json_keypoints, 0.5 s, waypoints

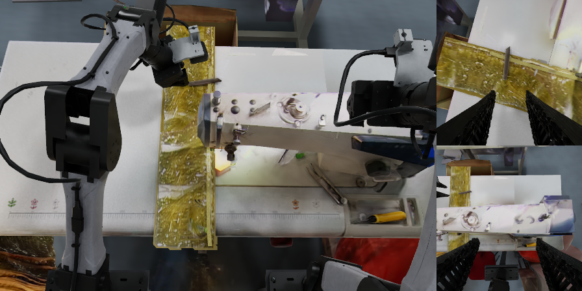R 275 -277 322, 47 -2 -88, -2 -100 1, 93. L 487 68 84, 15 -42 -90, -96 -26 -4, 49. Camera -21 15 845, 39 -4 -92, -1 -100 4
{"right": {"points": [218.3, -274.4, 427.8, 276.4, -220.1, 321.6, 273.7, -332.9, 322.4]}, "left": {"points": [469.3, 117.9, 191.7, 453.9, 58.6, 82.9, 520.5, 76.8, 85.5]}}

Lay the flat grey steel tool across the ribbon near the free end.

{"right": {"points": [216.9, -274.9, 427.2, 276.3, -220.0, 321.9, 273.2, -333.6, 322.3]}, "left": {"points": [405.4, 215.5, 277.6, 369.9, 125.6, 186.4, 479.8, 156.0, 185.0]}}
